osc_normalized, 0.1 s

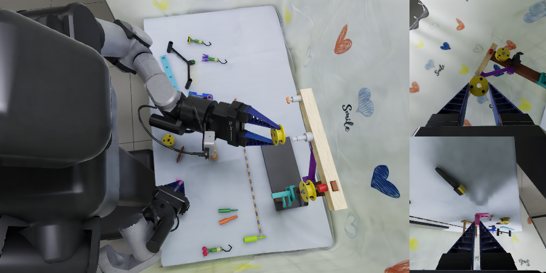R 177 -71 53, 31 49 -81, -84 54 0, 11. L 427 -27 407, 80 -51 31, 1 -51 -86, 46. Camera 254 -169 970, 3 27 -96, 99 -12 0

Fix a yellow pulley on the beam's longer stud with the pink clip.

[0.000, 0.000, 0.000, 0.000, 0.000, 0.000, 1.00, 0.002, -0.017, 0.016, 0.000, -0.005, 0.000, 0.39]
